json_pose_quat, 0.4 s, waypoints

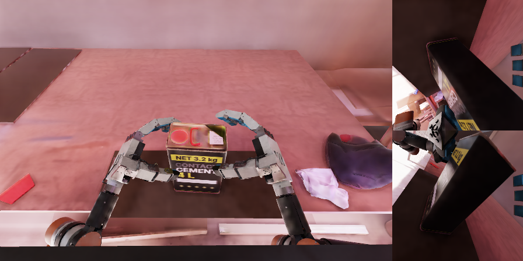R 436 -78 210, 11 82 -55, -96 23 15, 139, tips -101 -35 149, -161 -197 130, -134 -217 126, -104 -235 124. L 445 70 171, 3 -81 -58, 99 11 -10, 139, tips -104 37 147, -153 199 131, -124 217 129, -92 231 129. Base. Head 0 47. Camera 128 1 642, 68 -1 -73, -1 -100 1
{"right": {"position": [0.436, -0.078, 0.210], "rotation": [0.327, -0.520, 0.712, 0.341], "gripper": 0.139, "thumb": [-0.101, -0.035, 0.149], "index": [-0.161, -0.197, 0.130], "middle": [-0.134, -0.217, 0.126], "ring": [-0.104, -0.235, 0.124]}, "left": {"position": [0.445, 0.070, 0.171], "rotation": [0.310, 0.576, 0.679, -0.335], "gripper": 0.139, "thumb": [-0.104, 0.037, 0.147], "index": [-0.153, 0.199, 0.131], "middle": [-0.124, 0.217, 0.129], "ring": [-0.092, 0.231, 0.129]}, "base": [0.000, 0.000, 0.000], "head": [0.000, 0.819]}

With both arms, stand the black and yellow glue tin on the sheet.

{"right": {"position": [0.436, -0.100, 0.212], "rotation": [0.325, -0.520, 0.712, 0.342], "gripper": 0.142, "thumb": [-0.101, -0.036, 0.149], "index": [-0.160, -0.196, 0.130], "middle": [-0.133, -0.216, 0.127]}, "left": {"position": [0.445, 0.092, 0.173], "rotation": [0.309, 0.577, 0.680, -0.331], "gripper": 0.142, "thumb": [-0.104, 0.038, 0.147], "ring": [-0.092, 0.230, 0.129]}, "head": [0.000, 0.817]}
